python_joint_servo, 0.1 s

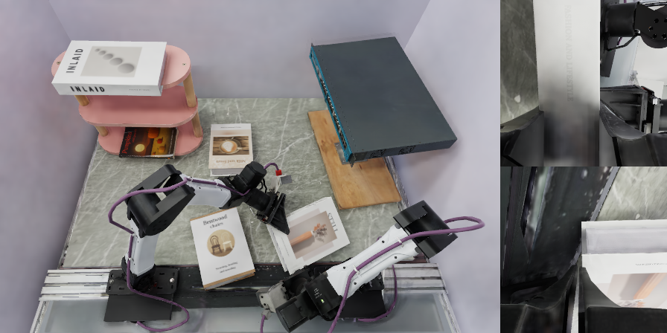R joints 118 71 33 -50 30 3, 8 -147 57, 43 26 -87, 80 34 50, 3. L joints -52 114 59 13 53 -37, 138 -115 85, -36 -85 -39, -42 -23 88, 39. Camera -179 8 966, 52 -2 -85, -2 -100 2
right.servo_j([2.060, 1.238, 0.572, -0.874, 0.525, 0.061])
right.gripper.move(0.003)
left.servo_j([-0.914, 1.985, 1.027, 0.230, 0.924, -0.651])
left.gripper.move(0.039)

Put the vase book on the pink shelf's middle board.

right.servo_j([2.006, 1.152, 0.570, -0.932, 0.555, 0.127])
right.gripper.move(0.016)
left.servo_j([-0.886, 1.886, 1.101, 0.038, 0.908, -0.589])
left.gripper.move(0.031)
